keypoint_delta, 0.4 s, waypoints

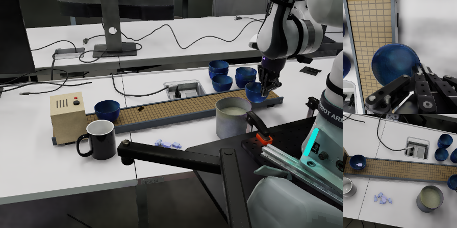R 322 560 1011, -6 99 15, 28 16 -95, 4. Camera 667, 0 54 84, 100 0 0

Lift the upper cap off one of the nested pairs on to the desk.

R524520460501501499499500507
